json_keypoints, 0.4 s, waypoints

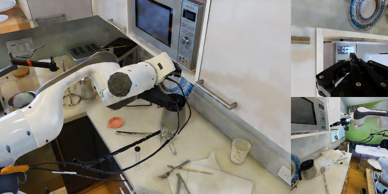R 647 75 575, 84 47 -29, -49 87 0, 0. Camera 176 -581 1032, 37 70 -60, 88 -47 0
{"arm": {"points": [546.6, 18.9, 609.5, 651.7, 66.0, 574.5, 642.0, 83.6, 574.5]}}

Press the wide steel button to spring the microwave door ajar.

{"arm": {"points": [549.2, 19.5, 611.1, 654.4, 66.7, 576.4, 644.6, 84.3, 576.4]}}
